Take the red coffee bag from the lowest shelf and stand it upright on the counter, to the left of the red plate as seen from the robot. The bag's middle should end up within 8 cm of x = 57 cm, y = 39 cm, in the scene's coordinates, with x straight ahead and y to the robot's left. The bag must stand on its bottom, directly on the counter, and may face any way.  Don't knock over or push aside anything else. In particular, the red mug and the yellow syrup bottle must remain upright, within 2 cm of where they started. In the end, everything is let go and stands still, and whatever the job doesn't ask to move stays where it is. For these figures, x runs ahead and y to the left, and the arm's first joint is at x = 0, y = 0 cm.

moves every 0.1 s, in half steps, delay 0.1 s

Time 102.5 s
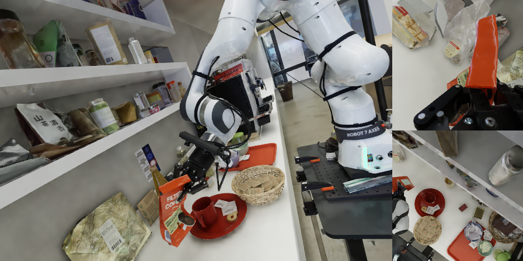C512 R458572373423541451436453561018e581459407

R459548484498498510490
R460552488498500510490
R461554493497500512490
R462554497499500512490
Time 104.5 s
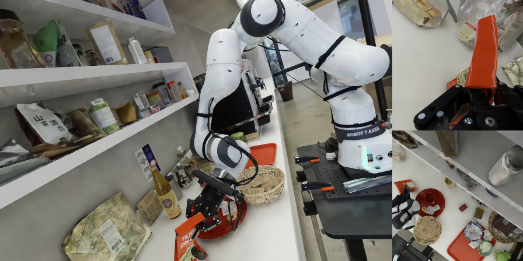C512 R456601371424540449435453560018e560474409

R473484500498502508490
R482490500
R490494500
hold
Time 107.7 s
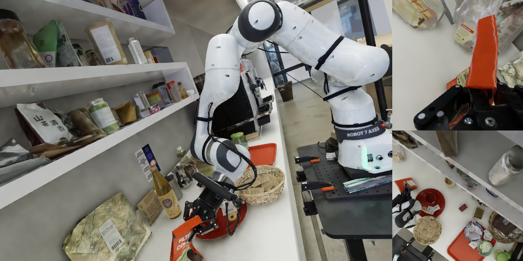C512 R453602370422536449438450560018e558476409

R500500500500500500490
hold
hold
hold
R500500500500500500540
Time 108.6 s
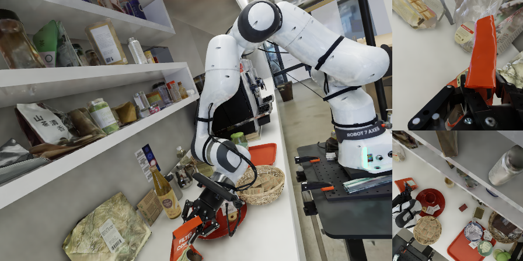C512 R453603370422536449438450560040e558477409

R500500500500500500516
R500500500500500500507
hold
hold
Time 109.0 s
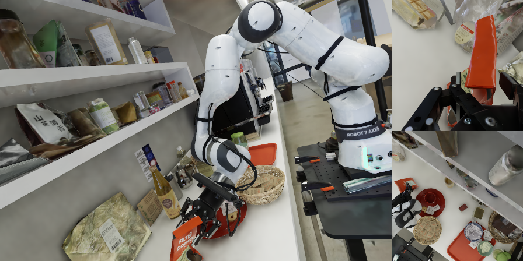C512 R453603370422536449438450560061e558476409

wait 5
R515498514
R528496529
R548490549
R563480565
R565476563
R569464562
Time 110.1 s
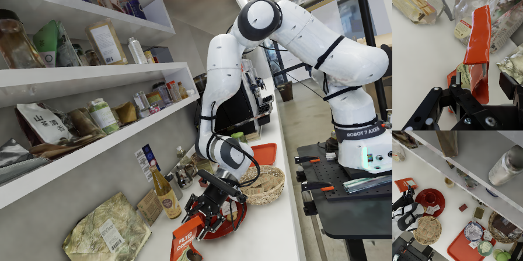C512 R458603377421537451438450561061e560474411

R565456553
R561454546
R553456537
R540464522
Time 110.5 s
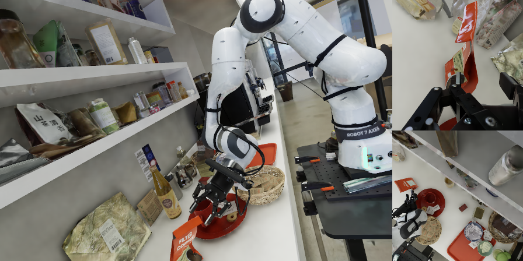C512 R466600386421537451439449561061e566469414

R541454524
R545442527
R536448523
R527458517
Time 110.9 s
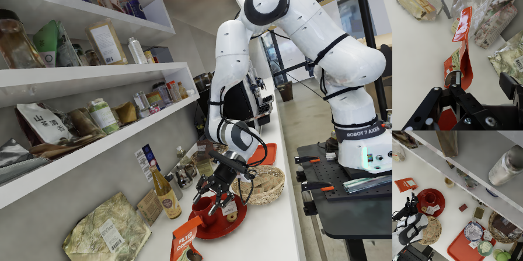C512 R471595390421537451439449560061e571465415

R517472506
R513484499
R509492496
R507494498
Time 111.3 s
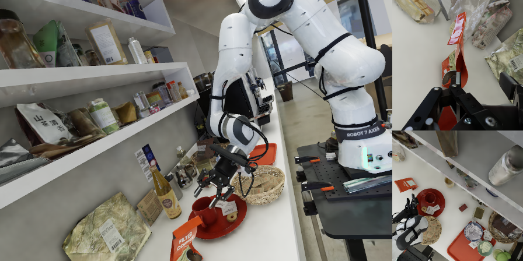C512 R473592391421537451439449560061e575462415

R504492499
R501492502
R501494502
hold
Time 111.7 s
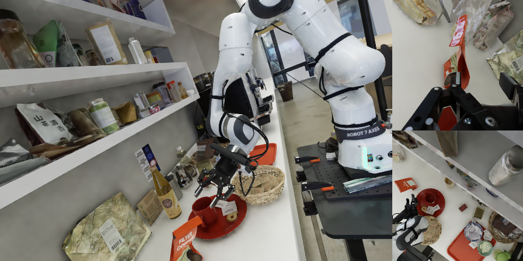C512 R473591391422536449438450560061e575462415

hold
hold
hold
hold
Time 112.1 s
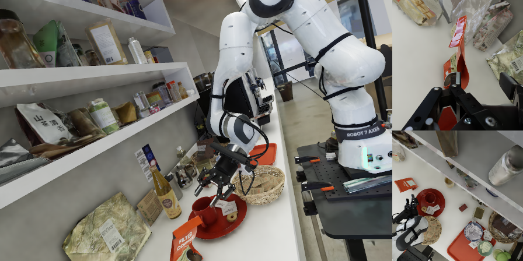C512 R473591391422536449438450560061e576462415

hold
hold
hold
hold
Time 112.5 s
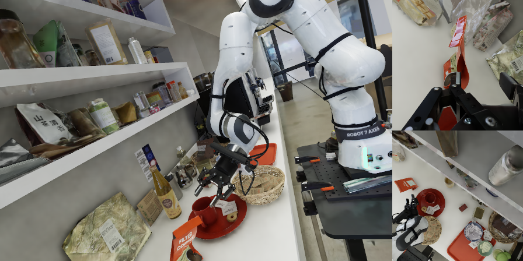C512 R473591391422536449438450560061e576462415

hold
hold
hold
hold
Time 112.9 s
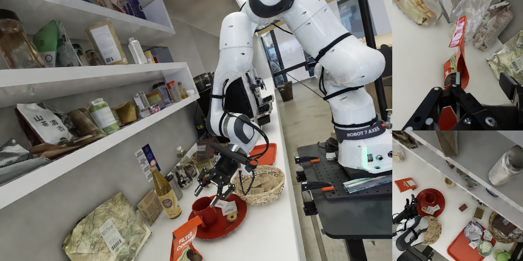C512 R473591391422536449438450560061e576462415

hold
hold
hold
hold
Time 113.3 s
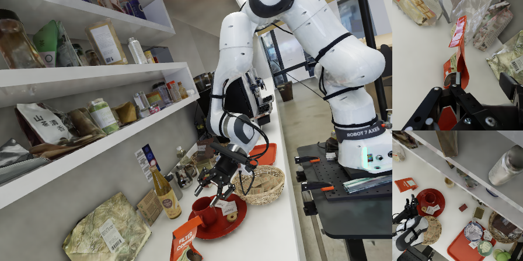C512 R473591391422536449438450560061e576462415

done
